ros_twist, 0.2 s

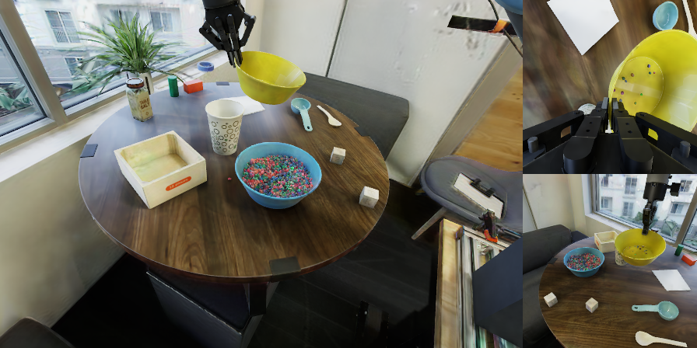R 776 5 199, -23 -15 -96, -88 -39 27, 3. Camera 422 509 396, 33 -67 -67, -85 -51 9

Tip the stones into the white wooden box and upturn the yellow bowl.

twist: {linear: {x: 0.100, y: 0.201, z: 0.162}, angular: {x: 0.14, y: -0.96, z: -0.56}}
gripper: {position: 0.000}
